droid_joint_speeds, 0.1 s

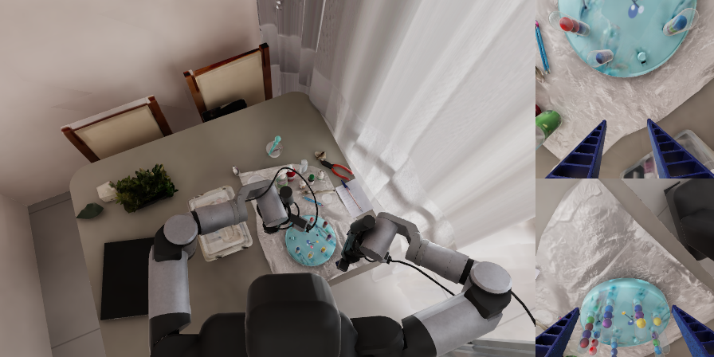R joints -48 -82 60 -123 -75 60 82, 292 -243 99, 5 10 -99, -89 46 1, 103. L joints -88 28 -82 -77 82 68 135, 399 -25 97, 4 -13 -99, -89 45 -10, 49. Camera 69 1 1330, 37 0 -93, -4 -100 -2

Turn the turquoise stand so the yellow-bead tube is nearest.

[-0.18, -0.17, -0.13, -0.19, -0.19, 0.25, 0.14, 0.00, -0.19, 0.14, 0.10, -0.20, 0.07, 0.16, -0.05, 0.12]
